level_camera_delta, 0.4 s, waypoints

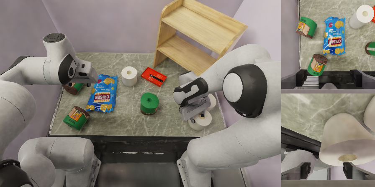R 357 830 331, 36 70 -62, 86 2 52, 60. L -288 636 426, -2 100 -1, 100 2 -2, 78. Camera 952, 2 86 51, 100 -3 0

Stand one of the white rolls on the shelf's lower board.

R502512501503502499499
